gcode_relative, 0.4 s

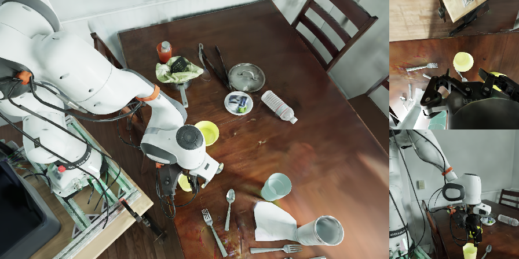R 248 -369 135, 1 0 -100, 49 87 0, 88. Camera 47 -571 1066, 33 32 -89, 71 -70 2

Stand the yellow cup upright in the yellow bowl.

G91 G1 X-1.1 Y5.2 Z-20.8
